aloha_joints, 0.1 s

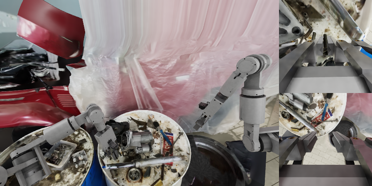R joints 148 -75 -81 -99 31 144 -16, 558 -290 269, 15 16 -98, 71 -70 0, 41. L joints 43 87 -51 -70 -50 93 70, 531 159 18, -14 -23 -96, -81 59 -2, 8. Torso joints 59. Base. Camera 102 2 786, 82 1 -58, 1 -100 -1
[0.752, 1.512, -0.894, -1.218, -0.872, 1.617, 1.214, 0.11, 2.578, -1.316, -1.417, -1.721, 0.536, 2.515, -0.286, 0.55, 0.059, 0.000, 0.000, 0.000]

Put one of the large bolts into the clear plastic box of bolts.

[0.761, 1.511, -0.894, -1.255, -0.869, 1.632, 1.193, 0.00, 2.578, -1.316, -1.417, -1.721, 0.536, 2.515, -0.286, 0.54, 0.059, 0.000, 0.000, 0.000]
